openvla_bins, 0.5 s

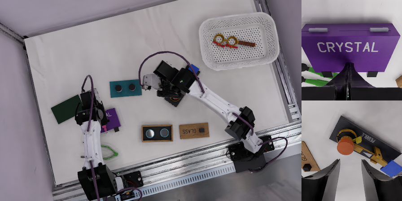R 97 -47 1205, -22 11 97, 7 -99 12, 30. L -215 93 1264, -4 1 100, 94 -33 4, 0. Camera 1322, 0 -9 -100

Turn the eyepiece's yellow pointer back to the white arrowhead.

124 124 137 129 141 197 71 128 128 128 128 128 128 0
